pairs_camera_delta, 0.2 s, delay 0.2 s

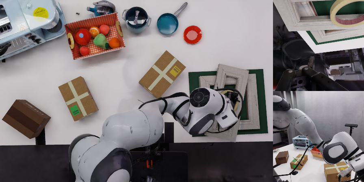R 438 91 983, 67 21 71, 25 -97 4, 88. Camera 1165, 2 -6 -100

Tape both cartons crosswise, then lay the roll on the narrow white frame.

done
